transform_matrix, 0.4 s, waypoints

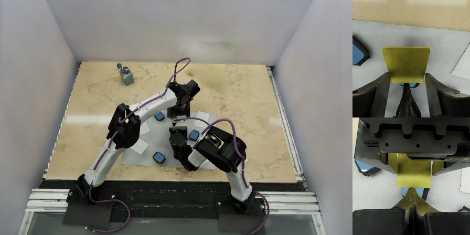R 341 -26 35, 97 13 -21, 13 -99 -1, 0. L 383 -26 47, 33 4 -94, 7 -100 -2, 53. Camera -156 -34 966, 50 1 -86, 6 -100 2
right matrix: 0.205 0.126 0.971 0.341 0.018 -0.992 0.125 -0.026 0.979 -0.008 -0.205 0.035; gripper: 0.000
left matrix: 0.942 0.068 0.328 0.383 0.057 -0.997 0.044 -0.026 0.330 -0.022 -0.944 0.047; gripper: 0.053

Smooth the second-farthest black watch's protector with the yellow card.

right matrix: 0.198 0.135 0.971 0.343 0.018 -0.991 0.134 -0.025 0.980 -0.009 -0.199 0.039
left matrix: 0.928 0.026 0.372 0.407 0.028 -1.000 -0.001 -0.032 0.372 0.012 -0.928 0.082; gripper: 0.013
